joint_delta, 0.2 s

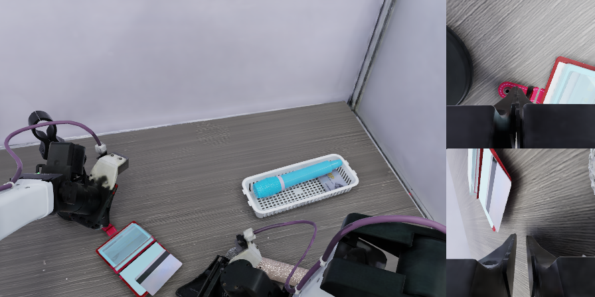R joints 50 108 26 52 10 79, 252 14 20, 67 55 -49, -18 -52 -83, 10. L joints -14 119 80 -22 13 21, 448 168 24, 40 -34 -85, -62 -79 2, 0. Camera -41 5 741, 67 -14 -73, -20 -98 1

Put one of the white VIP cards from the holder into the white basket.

R496492506530491510501 L504514483505485490500
